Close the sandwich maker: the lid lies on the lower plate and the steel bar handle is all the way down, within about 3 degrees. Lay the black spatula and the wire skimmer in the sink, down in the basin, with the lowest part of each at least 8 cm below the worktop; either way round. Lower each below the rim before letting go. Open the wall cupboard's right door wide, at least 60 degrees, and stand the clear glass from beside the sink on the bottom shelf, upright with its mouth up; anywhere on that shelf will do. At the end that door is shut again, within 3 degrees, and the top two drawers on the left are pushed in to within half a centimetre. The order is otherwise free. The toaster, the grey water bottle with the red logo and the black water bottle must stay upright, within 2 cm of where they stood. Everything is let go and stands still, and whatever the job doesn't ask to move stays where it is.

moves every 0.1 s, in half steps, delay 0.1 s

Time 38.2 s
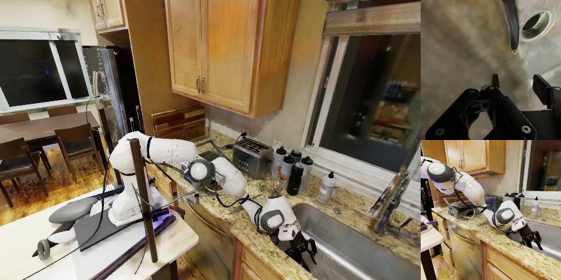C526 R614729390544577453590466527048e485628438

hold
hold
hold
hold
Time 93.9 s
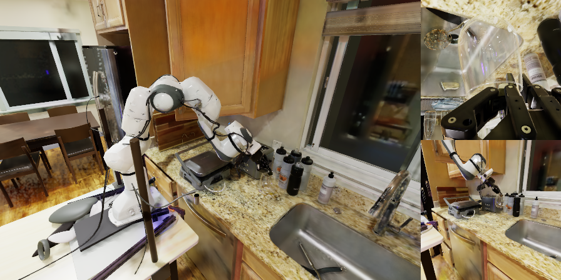C526 R580651467565574484538486591009e455539442

R469452491
R472478494
R477482494
R482478495
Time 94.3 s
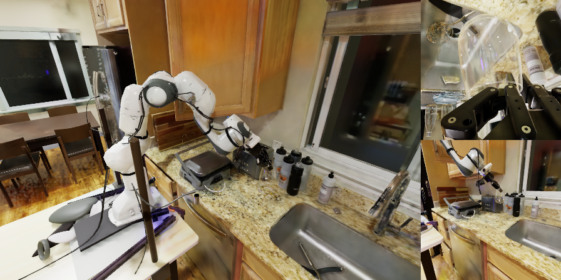C526 R579645466565574483538487592009e449536443

R485474496
R488478499
R491486500
R496496502
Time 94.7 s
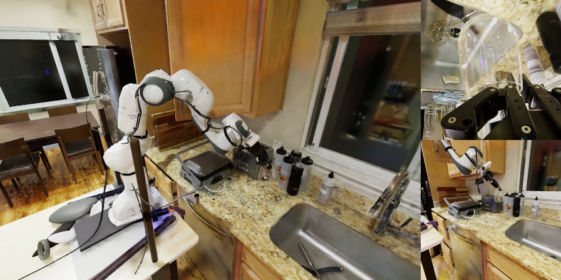C526 R577642465565574484537488592009e447534443

hold
R504504503
R505504502
R505504502
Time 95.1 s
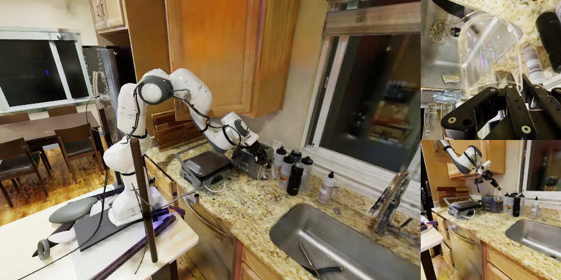C526 R576642465565574484536488592009e446534443

R505504502
R505504502
R505504502
R505504502
R505504502
R505502502
R507500501
R507498501
R504498500
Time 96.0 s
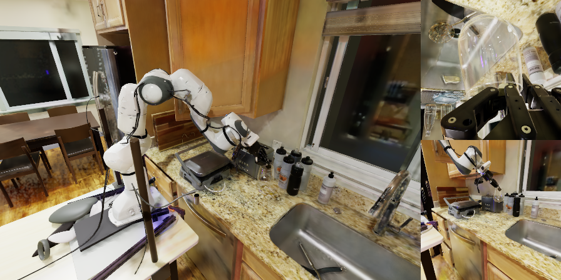C526 R576642466565574484536488592009e446534443

hold
hold
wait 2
R465468484496494500491
R430436467492490502491
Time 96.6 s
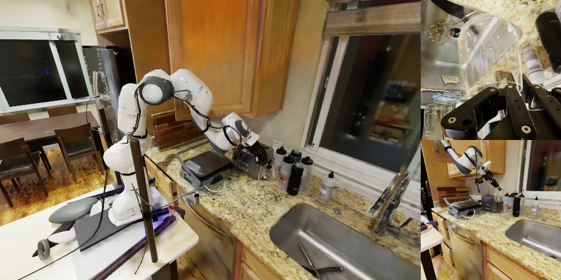C526 R577642466565574484536488592009e445533443

R397408448487488502491
R369386433485488501491
R384410446487492500491
R374410444485492501491
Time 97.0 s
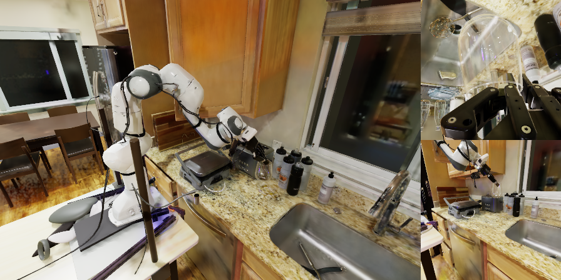C526 R569632461565574487529491595009e434529445

R367412443485492501491
R358402438484488503491
R383424453487492500491
R378418455488490499491
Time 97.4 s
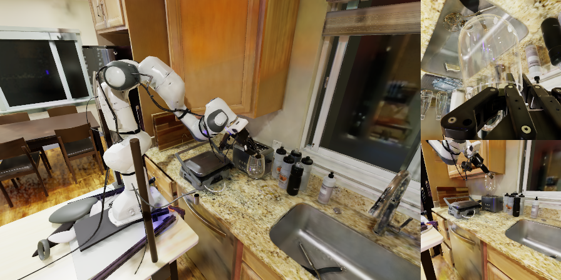C526 R556619454566574486524497597009e414524450

R371418454487490502491
R359410445487488504491
R384432459491492504491
R379428462491492504491
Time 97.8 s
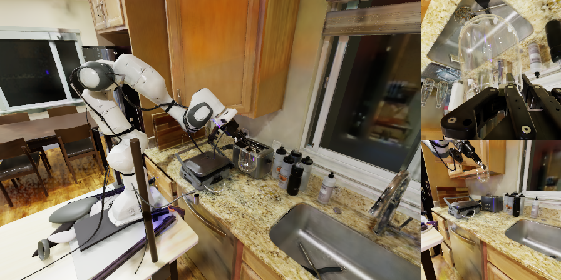C526 R543606447567573485519503598009e393525448

R374428462492490506491
R364416455490486507491
R355406451489484505491
R349402452491482504491
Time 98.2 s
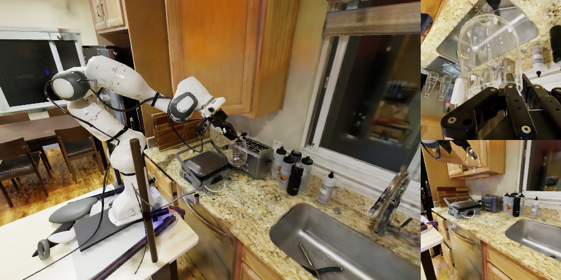C526 R529593439566573483514510598009e372532442

R348406454491482504491
R351408455491482504491
R356412457491480504491
R359410458491480504491
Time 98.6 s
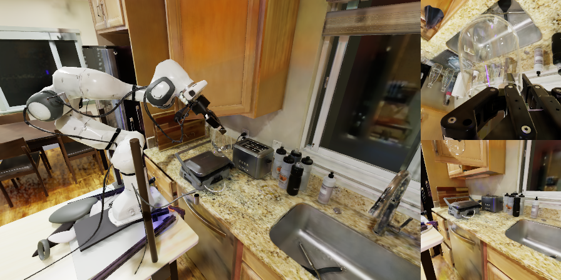C526 R510577431567572482507518598009e350548434

R363408458491480504491
R362408470492478506491
R361412479492478506491
R373432505494476510491
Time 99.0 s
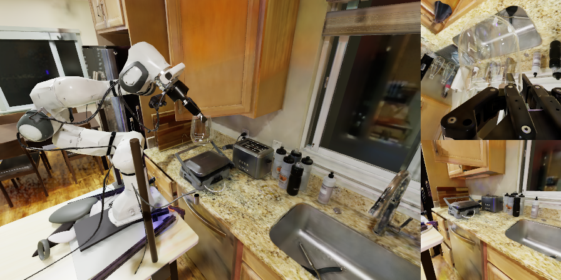C526 R491562424567572483499524597009e338564430

R385450525495476513491
R398464541496476515491
R426478536498480514491
R433488544499480516491
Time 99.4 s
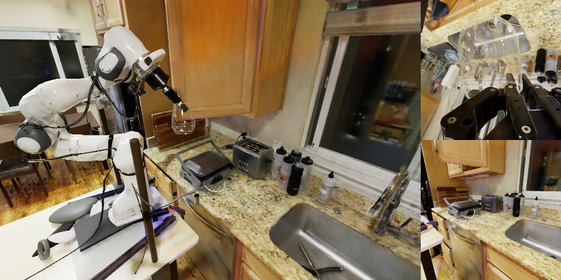C526 R475553426566574488487527595009e334574426

R435494554501480520491
R430498566502478521491
R441496556502482517491
R442500560502482517491
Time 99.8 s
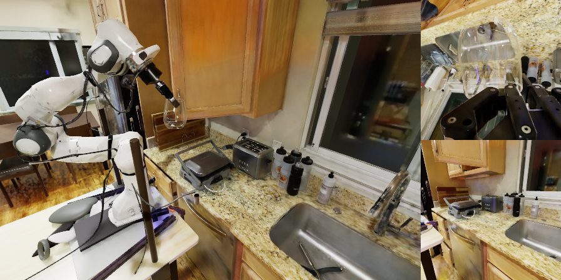C526 R466551434561579494476526594009e334575424

R440504563502482517491
R435508572501480520491
R445506560501484515491
R445506560501484515491
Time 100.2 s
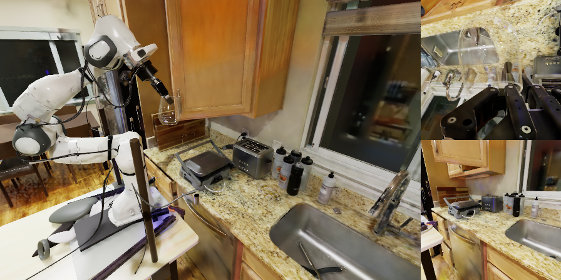C526 R458551444556583499466524591009e335575422

R442506564502484517491
R435508572501482520491
R446506558500486518491
R447504560500486518491
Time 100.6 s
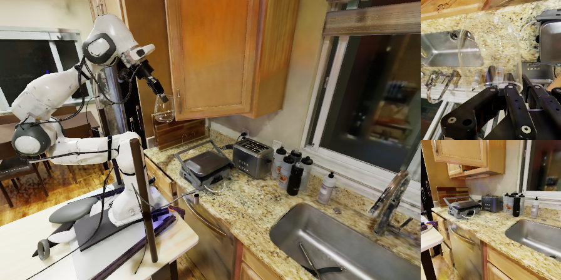C526 R451552455551586504456521587009e335575420

R446504562500486518491
R441504571501484520491
R451502560500488518491
R450502561501488520491
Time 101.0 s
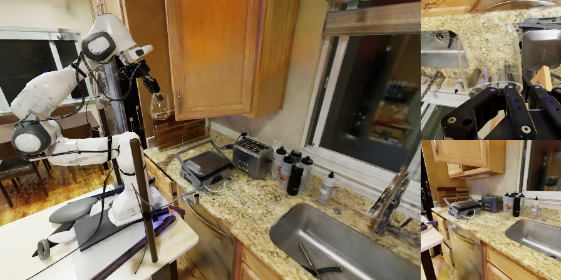C526 R443553465545589509447519583009e336574419

R447502564501488520491
R440502572500488522491
R449500559501492520491
R450500562499490521491
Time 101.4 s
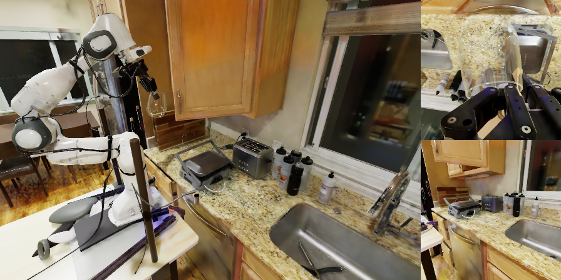C526 R436554475539591512439515578009e338572418

R450500565500490522491
R443502575501488524491
R452500561499490521491
R461498566499490521491
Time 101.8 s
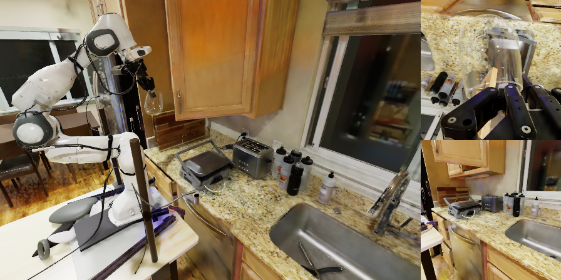C526 R429555485531594516431511572009e340568418

R466498572498488523491
R468500585497484526491
R475498571498488523491
R491496573502496517491
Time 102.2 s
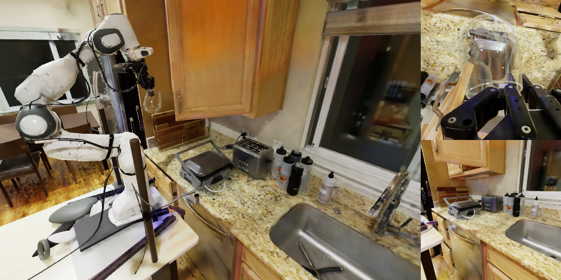C526 R424556496522596518424506565009e343562418

R508494579507504510491
R517494590511508504491
R517496576509510500491
R529496573511512499491
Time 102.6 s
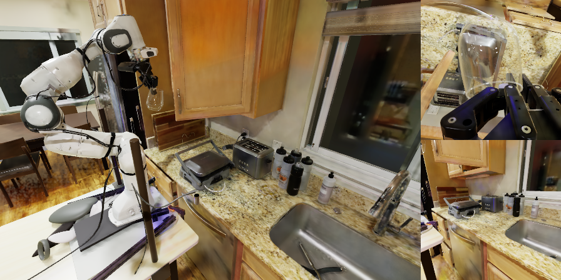C526 R425556508518596521422501563009e346556421

R542494571512516496491
R555492575513516496491
R551494562510516497491
R555498562511516499491
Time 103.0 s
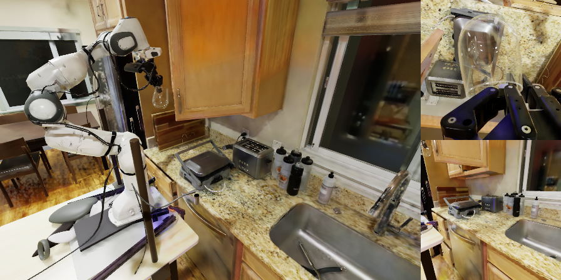C526 R430556519522594526424501565009e348553424

R560496564513516498491
R568494569514516497491
R557496557510514497491
R558498559510514497491
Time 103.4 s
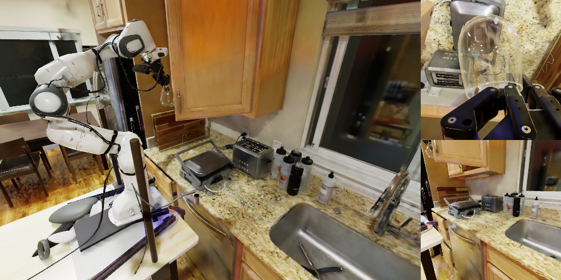C526 R438556528526592530426499568009e350549429

R562496563512516496491
R567492572514516497491
R556494559511514499491
R559494560511514499491
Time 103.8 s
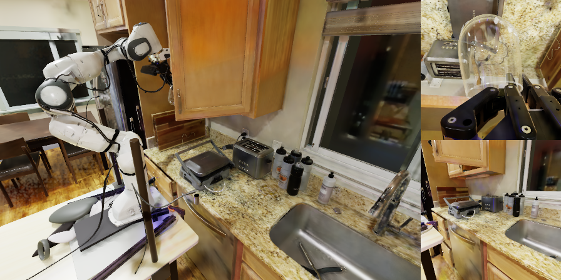C526 R447556537530589533429498570009e352546434

R562492563513514498491
R568490571514516497491
R556492559513514498491
R560492562513514498491
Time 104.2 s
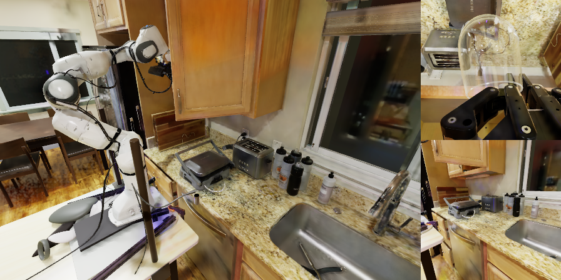C526 R455556546534587536431497573009e356542439

R561492566513514498491
R568492571513514496491
R557492561511512499491
R560492562513512498491
